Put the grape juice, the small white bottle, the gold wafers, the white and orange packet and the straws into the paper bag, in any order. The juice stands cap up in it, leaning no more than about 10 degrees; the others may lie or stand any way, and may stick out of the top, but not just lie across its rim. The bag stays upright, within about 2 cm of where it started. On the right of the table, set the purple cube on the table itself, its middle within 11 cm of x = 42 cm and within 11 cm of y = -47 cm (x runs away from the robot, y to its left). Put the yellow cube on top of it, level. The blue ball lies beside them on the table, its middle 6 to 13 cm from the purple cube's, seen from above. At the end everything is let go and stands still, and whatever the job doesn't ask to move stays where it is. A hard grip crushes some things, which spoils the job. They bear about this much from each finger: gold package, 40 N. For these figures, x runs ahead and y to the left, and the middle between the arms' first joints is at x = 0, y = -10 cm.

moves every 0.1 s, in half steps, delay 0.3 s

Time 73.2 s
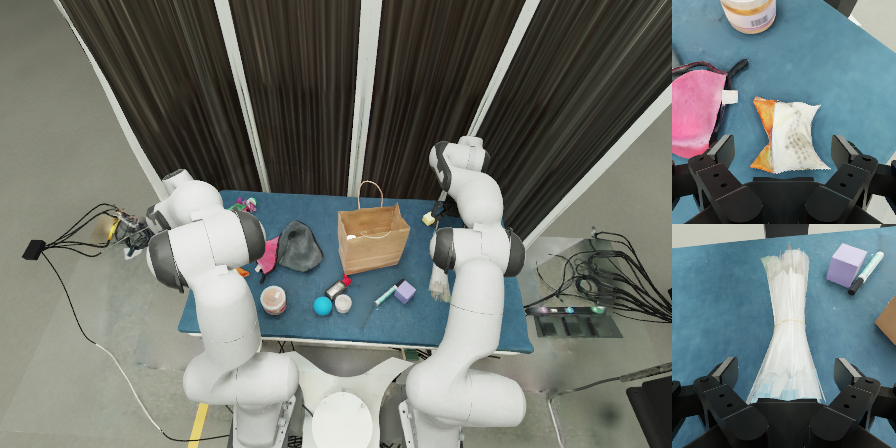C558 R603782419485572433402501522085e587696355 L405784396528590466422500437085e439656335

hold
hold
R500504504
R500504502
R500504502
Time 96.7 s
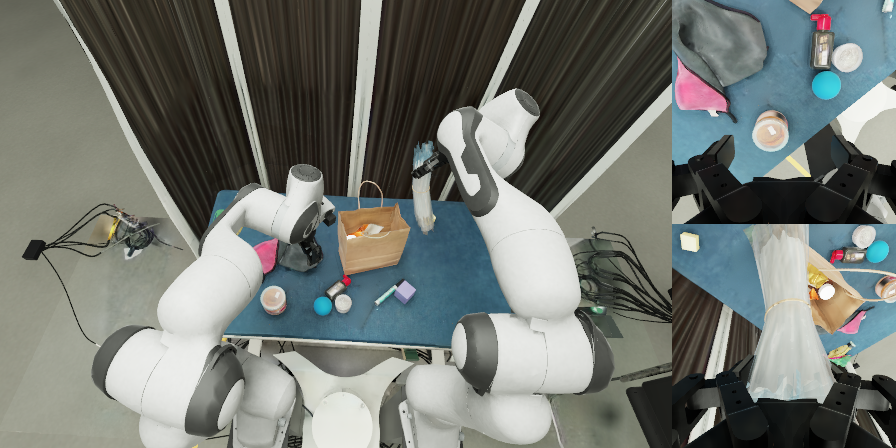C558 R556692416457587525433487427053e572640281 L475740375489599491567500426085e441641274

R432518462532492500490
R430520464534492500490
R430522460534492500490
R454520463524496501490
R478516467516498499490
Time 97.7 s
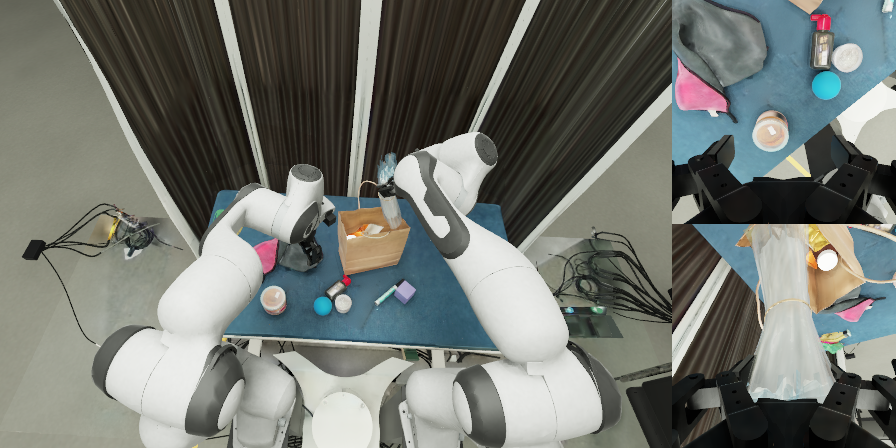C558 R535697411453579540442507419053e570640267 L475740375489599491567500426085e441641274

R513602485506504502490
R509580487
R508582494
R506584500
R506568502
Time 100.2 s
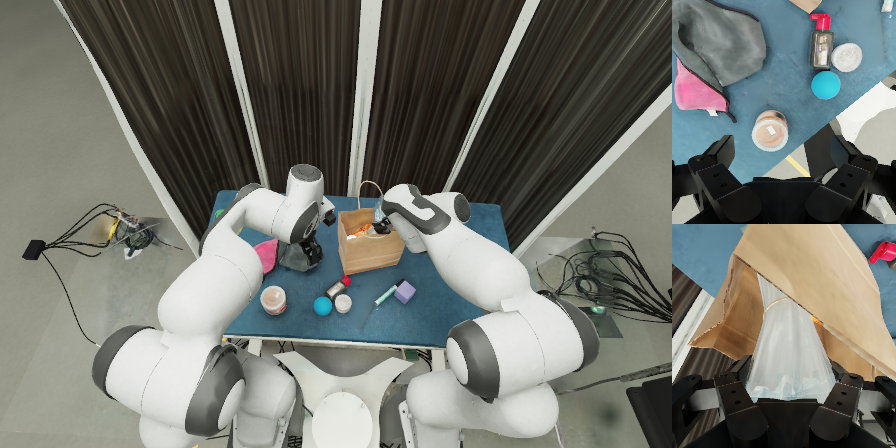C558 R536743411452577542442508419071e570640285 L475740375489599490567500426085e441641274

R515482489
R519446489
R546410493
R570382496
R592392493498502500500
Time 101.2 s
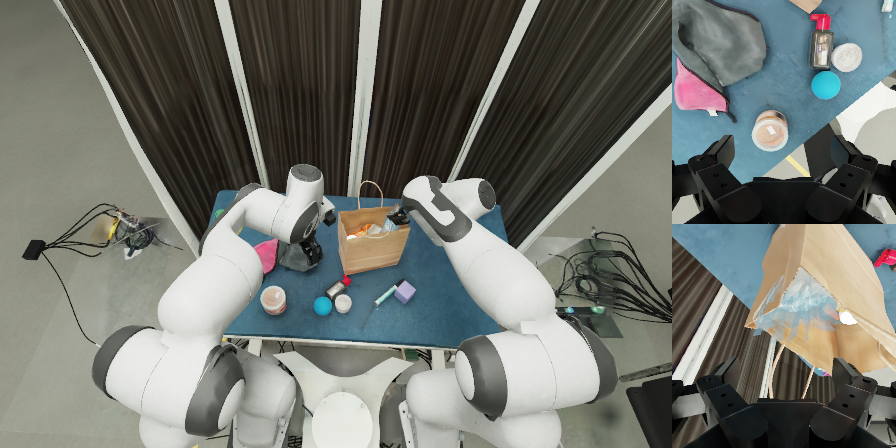C558 R552728412454577544441510420082e573640277 L475740375489599490567500426085e441641274

R567512482481506487500
R563524476479506485500
R562536470477506481500
R566546466475506479500
R547558453473508480500
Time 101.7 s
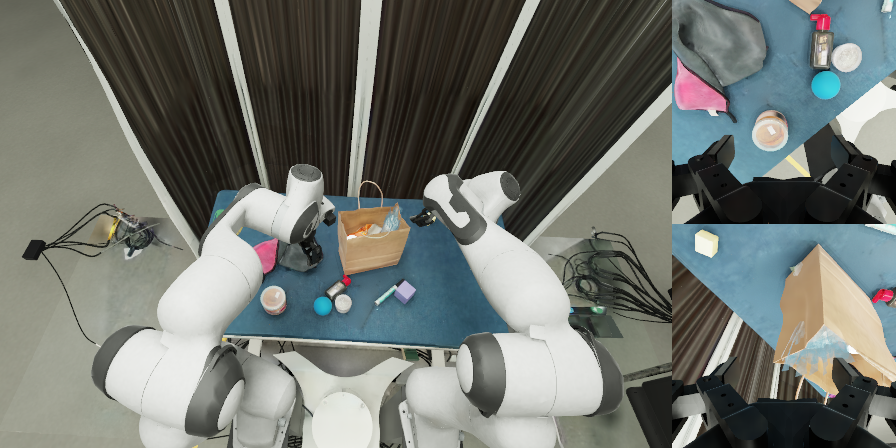C558 R567731409463585536440508420082e573640276 L475740375489599491567500426085e441641274

R527570440473508478500
R508576429471508478500
R499556442479508481500
R497554440481508481500
R498554438481508479500
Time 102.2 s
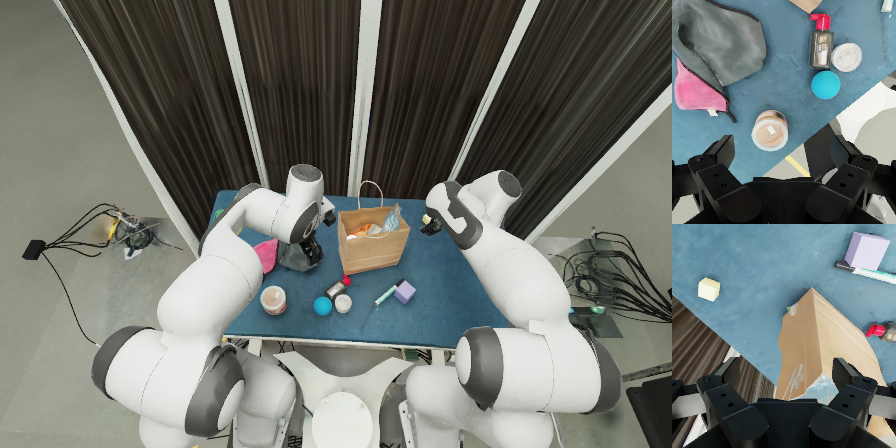C558 R573741402472593526439504421082e573640277 L475740375489599490567500426085e441641274

R498562430479510475500
R501546444485508479500
R499548444485508477500
R499550442485510477500
R496560434482510473500
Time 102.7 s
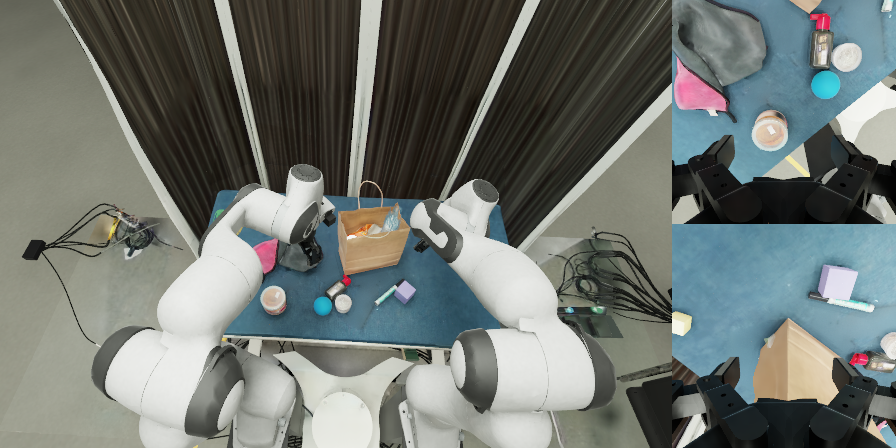C558 R569752392481597513438499421082e571640277 L475740375489599491567500426085e441641274

R501546448487510479500
R499550448489508479500
R499556448489508479500
R499558448491508480500
R497562450493506484500
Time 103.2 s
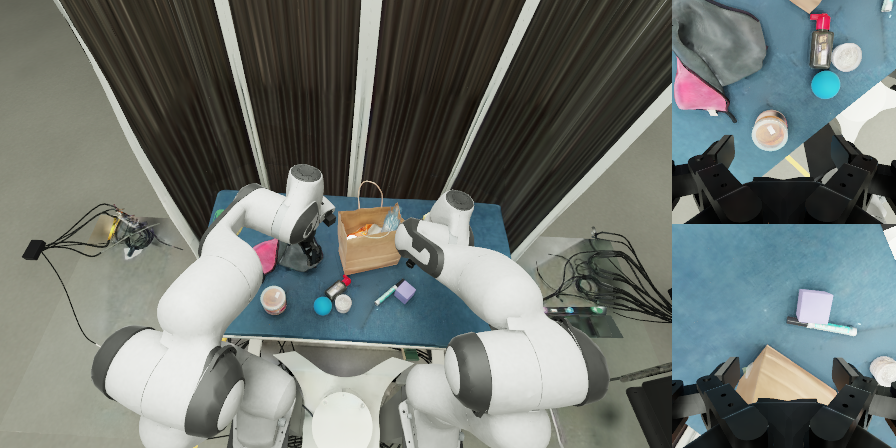C558 R565761383491599504436497423082e569640277 L475740375489599491567500426085e441641274

R500560458495506488500
R504552466497506490500
R507540476499506490500
R507534484500504492500
R507530488500504492500
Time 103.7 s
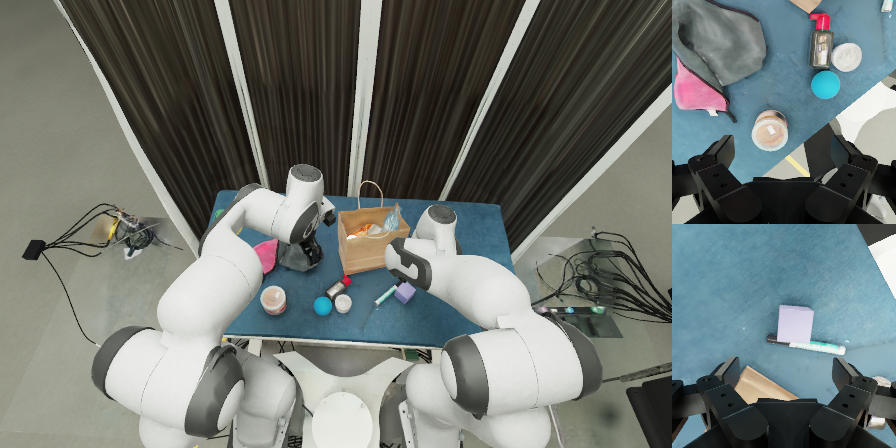C558 R562772374496600500435497424082e568640278 L475740375489599491567500426085e441641274

R505528490500504492500
R505528490500504492500
R505528490500504492500
R505528490500504494500
R505528490500504494500
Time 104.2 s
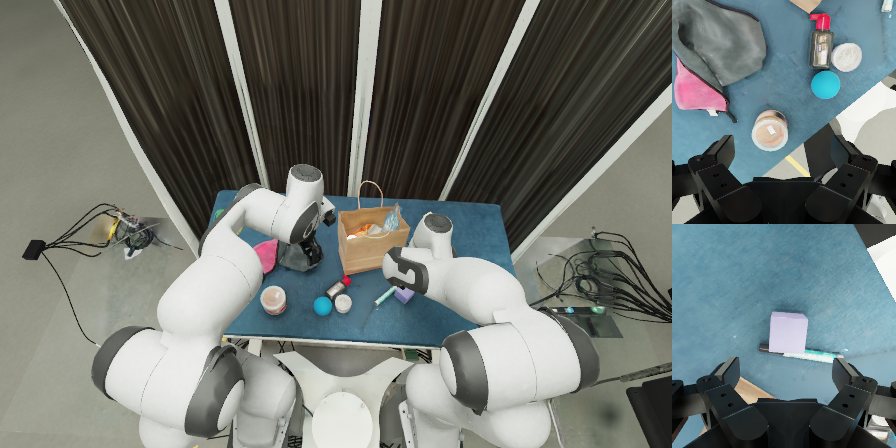C558 R562775372497600500435498424082e567640280 L475740375489599491567500426085e441641274

R506522492500504494500
R506516494500504494500
R506512498500504494500
R506508498500504494500
R506508498500504494500
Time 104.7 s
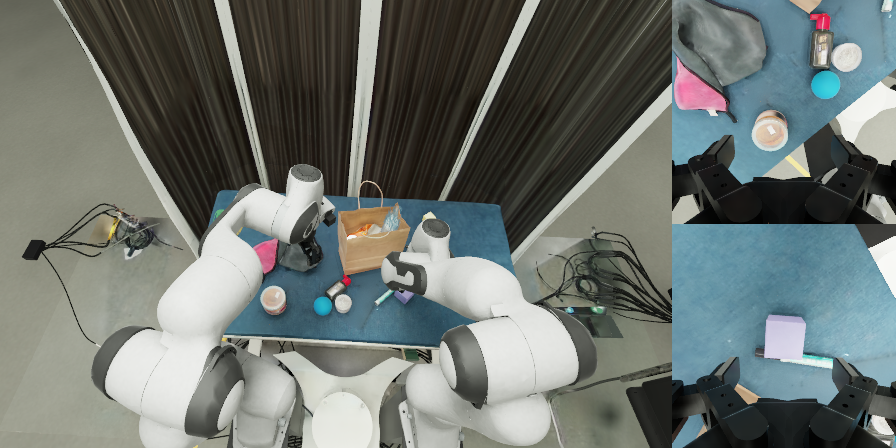C558 R561779371497600500435498424082e568640282 L475740375489599491567500426085e441641274

R506506498
R506506498
R508504500
R506502502
R504500502
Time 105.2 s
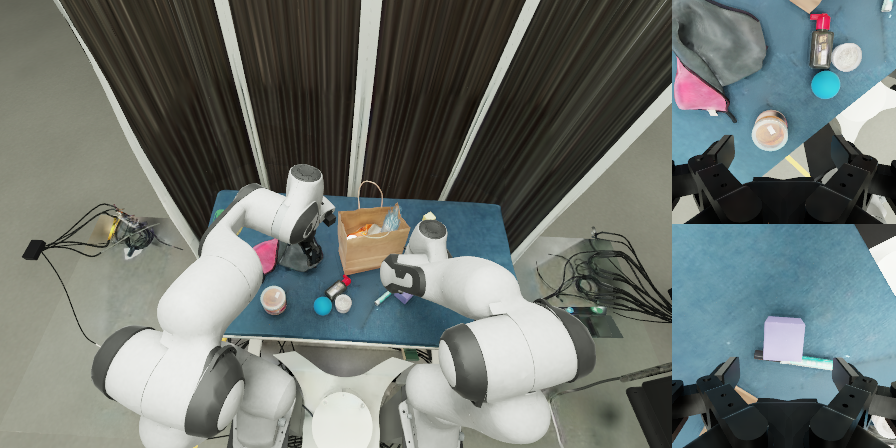C558 R561779370499600500434499425082e567640283 L475740375489599491567500426085e441641274

hold
hold
hold
hold
R500524500500504500500
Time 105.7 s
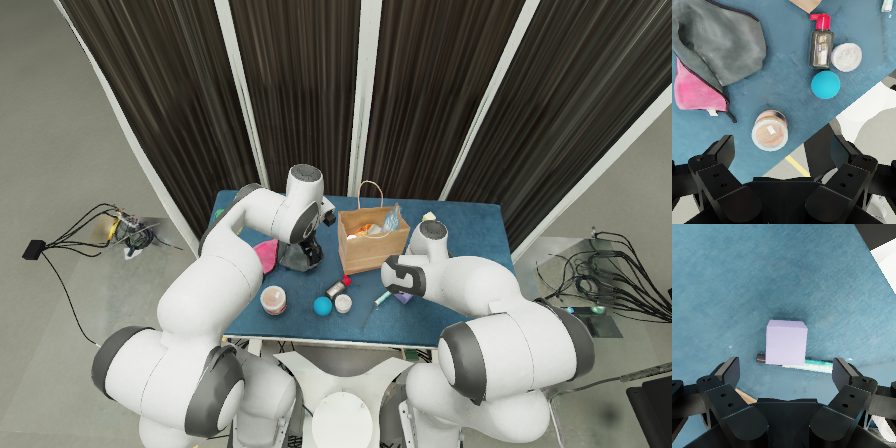C558 R562780370500600500433500425082e568640285 L475740375489599491567500426085e441641274

R502552500500510500500
R502578498500512500500
R502598494498512502500
R500600494496510502500
R500596496496506502500
R498574500496504502500
R500552504
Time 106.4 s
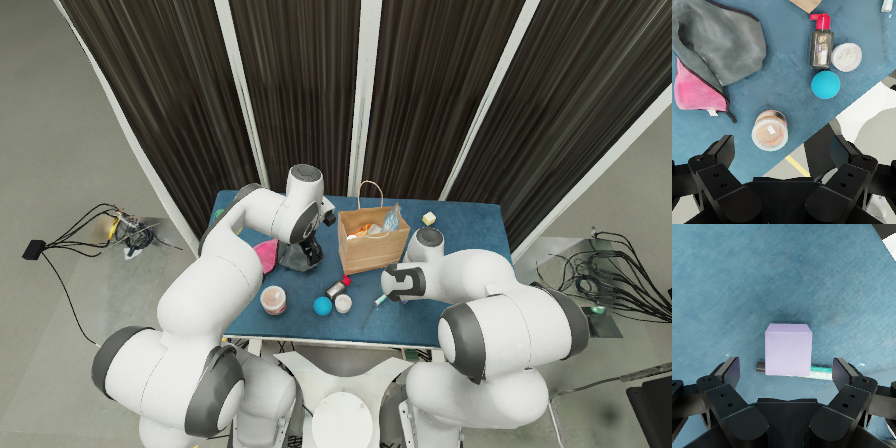C558 R563792370501600501429501429082e570642296 L475740375489599491567500426085e441641274

R505530510
R509516514
R509506514
R509502510
R506502508500502500460
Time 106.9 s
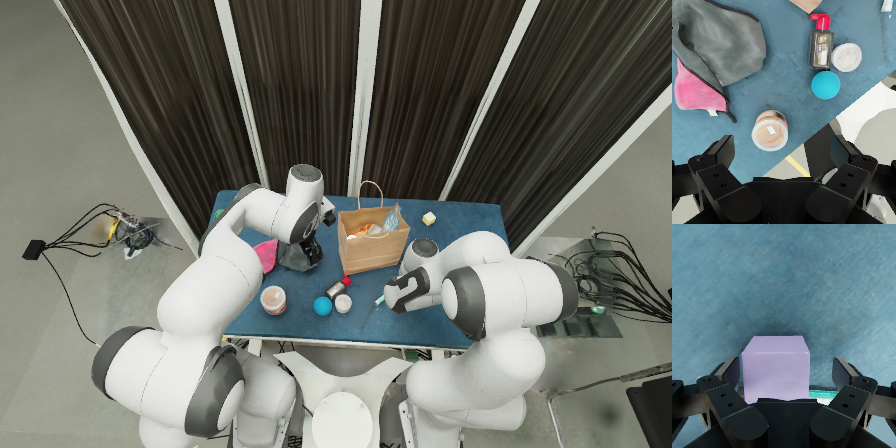C558 R562802369500600499429499430082e573645308 L475740375489599491567500426085e441641274

R506502508500502500460
R506502508500502500460
R506502508500502500460
R506502506500500500460
R504502504500500500460
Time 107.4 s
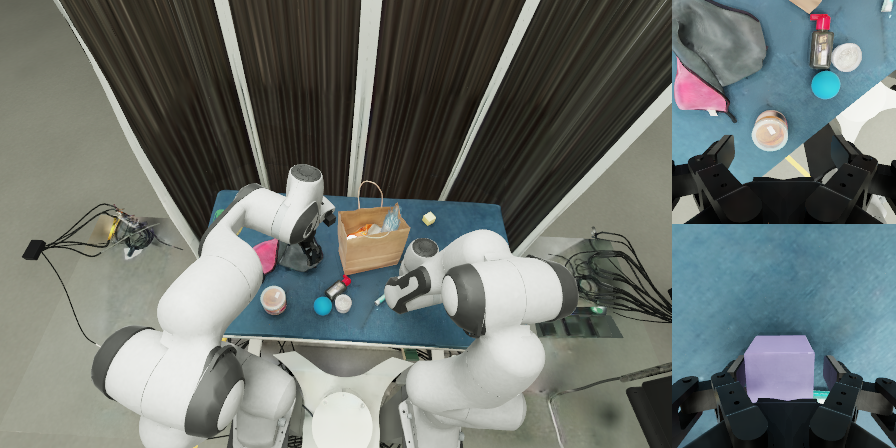C558 R562802369500600500428499430048e574645309 L475740375489599491567500426085e441641274

R500504502500500500460
R498502500500498500460
R498472500
R498442500
R498412498
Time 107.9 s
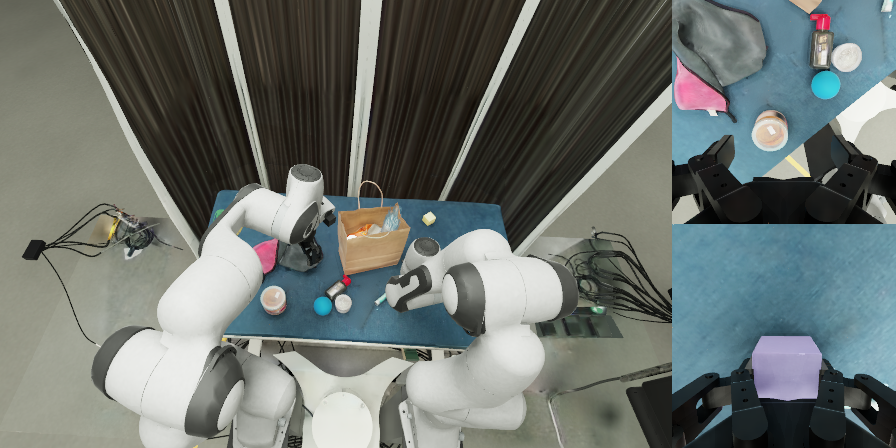C558 R563802370500600500428500431044e573645308 L475740375489599491567500426085e441641274

R502384496
R508398492
R511422487
R509452481
R505476476
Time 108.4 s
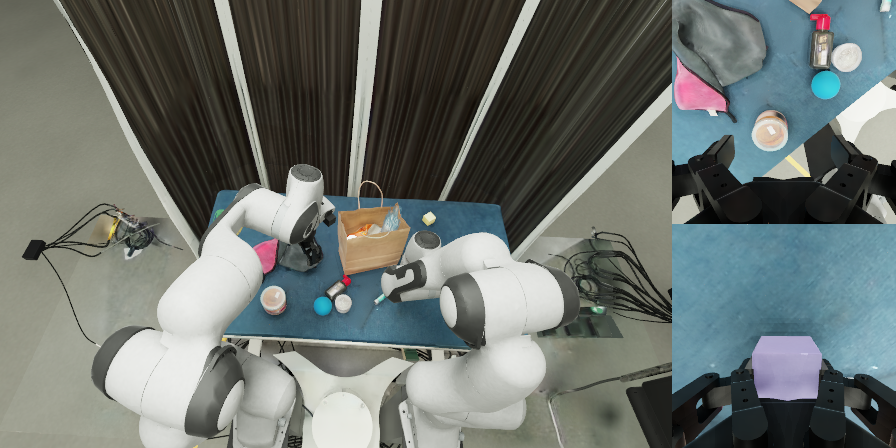C558 R562791373499600499427499431044e571643302 L475740375489599491567500426085e441641274

R502486472
R505488478
R507484488
R508484496
R506486502
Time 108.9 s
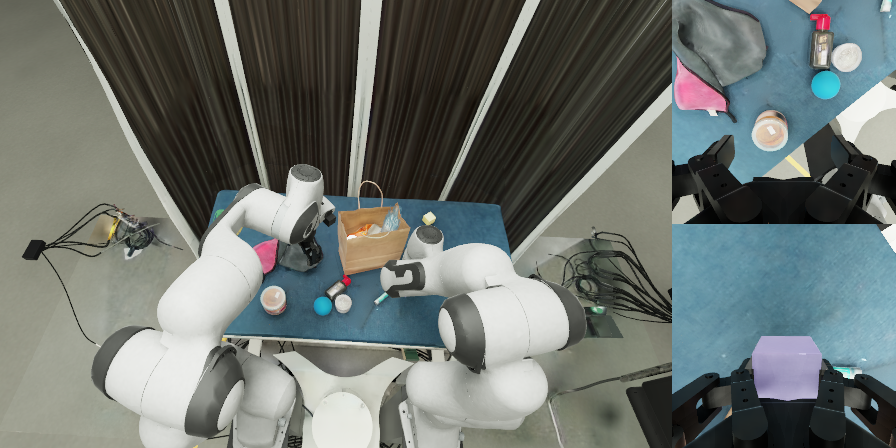C558 R562789370499600499428498430044e569641294 L475740375489599491567500426085e441641274

R504492504
hold
R498504502
R498508502
R496508502
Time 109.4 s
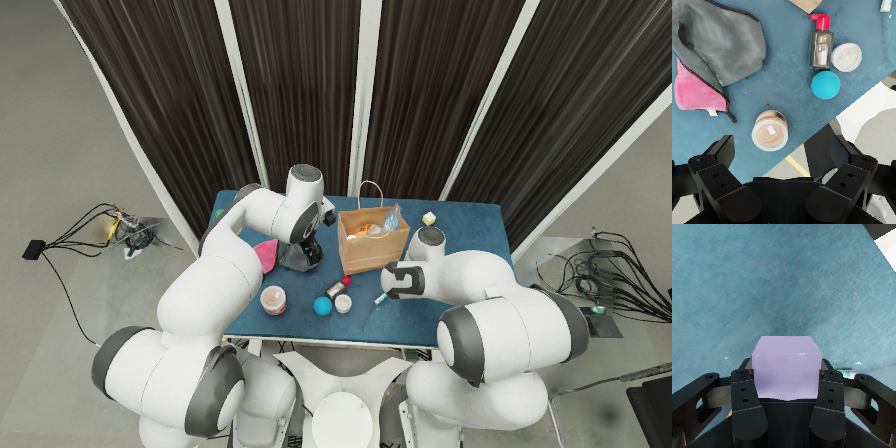C558 R563786370500600500428500430044e568641290 L475740375489599491567500426085e441641273

R496506502
R496506502
R498506502
R498506502
R498506502
R517488513498498500490 L509506473498506502500
R536470526500494500490 L519514447496510506500
R560468541500492500490 L526534430496514508500
R577468552500492500490 L532550422494514508500
R587474553500492500490 L532562422494514508500
R569482542500494500490 L525550442498508506500
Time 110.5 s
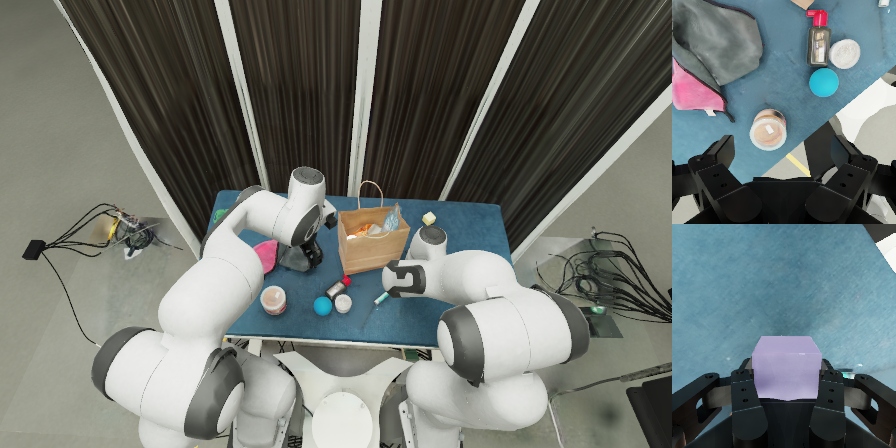C558 R567784372500600500430499428044e569641290 L477743370486598489564501423085e441641272

R567498542500494498490 L527554450498506506500
R567508542498494498490 L529558454498506506500
R575516548498494496490 L535568452496506506500
R565516542498494498490 L532556460498504506500
R561520543 L536566470496504506500
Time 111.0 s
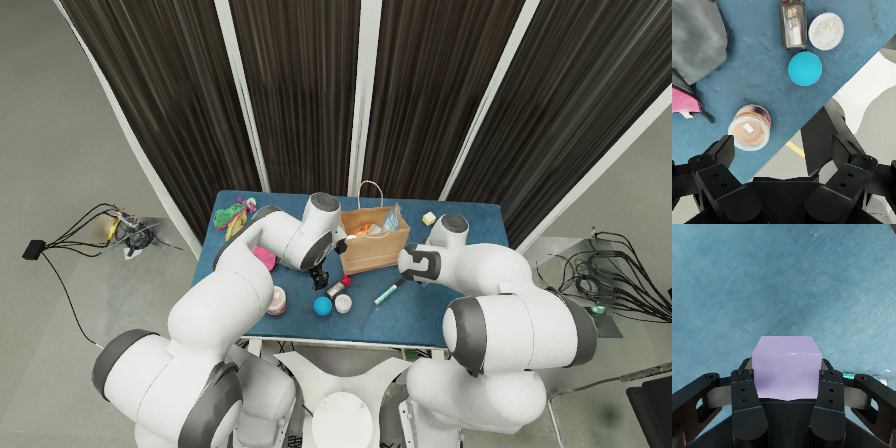C558 R578782378499600501432500427044e572641292 L481753360482598488557501418085e441642271

R556524541 L541574478494504508500
R556526541 L549588481493506510500
R546520535 L543576488492504508500
R540538532 L548580501491504511500
R538554530502498494490 L551582515491506511500
